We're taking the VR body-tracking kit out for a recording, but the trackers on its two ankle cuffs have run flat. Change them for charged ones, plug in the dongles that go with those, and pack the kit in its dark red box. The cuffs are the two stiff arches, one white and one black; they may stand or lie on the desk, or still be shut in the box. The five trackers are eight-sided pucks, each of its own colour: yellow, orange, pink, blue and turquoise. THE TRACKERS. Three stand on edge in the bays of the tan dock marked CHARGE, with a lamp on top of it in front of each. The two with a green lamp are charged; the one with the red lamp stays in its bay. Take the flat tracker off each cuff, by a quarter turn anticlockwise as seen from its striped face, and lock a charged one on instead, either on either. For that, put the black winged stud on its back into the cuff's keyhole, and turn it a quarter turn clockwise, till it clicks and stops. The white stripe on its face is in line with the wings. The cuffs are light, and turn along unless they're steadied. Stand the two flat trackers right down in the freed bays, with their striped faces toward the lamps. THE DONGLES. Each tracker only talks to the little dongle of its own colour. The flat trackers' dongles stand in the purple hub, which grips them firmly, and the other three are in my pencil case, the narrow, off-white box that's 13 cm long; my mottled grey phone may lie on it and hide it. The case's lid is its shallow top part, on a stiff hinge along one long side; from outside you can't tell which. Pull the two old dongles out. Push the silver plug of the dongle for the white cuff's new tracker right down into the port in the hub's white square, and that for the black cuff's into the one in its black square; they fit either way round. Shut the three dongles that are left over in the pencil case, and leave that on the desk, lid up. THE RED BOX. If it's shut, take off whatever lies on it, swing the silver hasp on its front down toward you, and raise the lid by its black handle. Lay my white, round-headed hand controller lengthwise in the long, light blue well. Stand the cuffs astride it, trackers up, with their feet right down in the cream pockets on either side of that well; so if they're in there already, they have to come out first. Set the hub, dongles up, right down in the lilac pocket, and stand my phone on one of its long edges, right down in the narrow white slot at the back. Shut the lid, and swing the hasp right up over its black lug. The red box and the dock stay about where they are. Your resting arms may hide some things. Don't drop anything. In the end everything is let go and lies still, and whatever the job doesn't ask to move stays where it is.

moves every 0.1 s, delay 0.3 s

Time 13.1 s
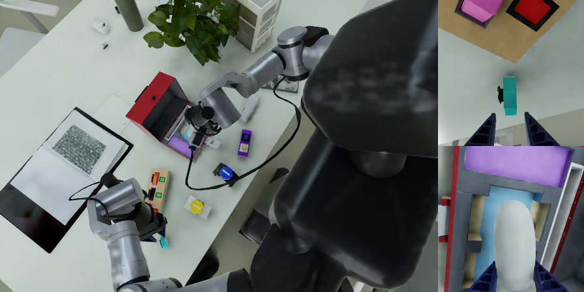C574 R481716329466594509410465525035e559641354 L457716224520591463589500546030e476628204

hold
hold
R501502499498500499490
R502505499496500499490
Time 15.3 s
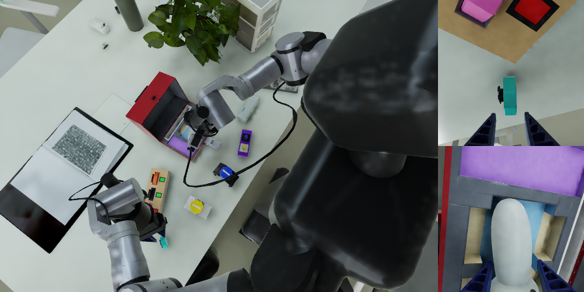C574 R481724329468595505409468527044e559642352 L457716224520591463589500546030e476628204

R508478499
R519473505499505500540
R529473512498511499540
R544482522497517497535
R552488528496522497515
R557494532495524497506
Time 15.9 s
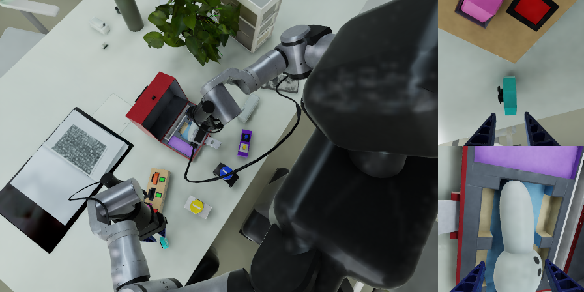C574 R490715332471595507411470535078e565641358 L457716224520591463589500546030e476628204

R556495531495523497500
R557498532495523496500
R557499532495524497500
R557500533495524497500
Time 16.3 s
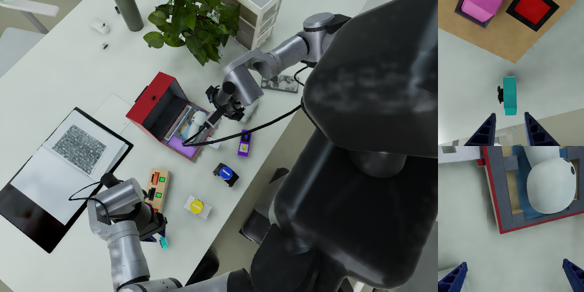C574 R509712344477597509425477562093e579639366 L457716224520591463589500546030e476628204

R556501533495524496500
R556503533496524496500
R556504533496524497500
R557506533495524496500
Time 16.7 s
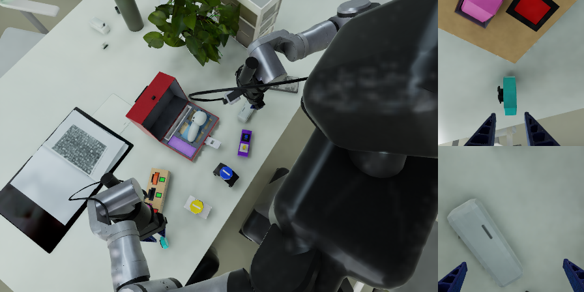C574 R537712360488599508455488588093e602633372 L457716224520591463589500546030e476628204

R557507534496525496500
R555510533496524496500
R553512531496522496500
R538509525498516497500
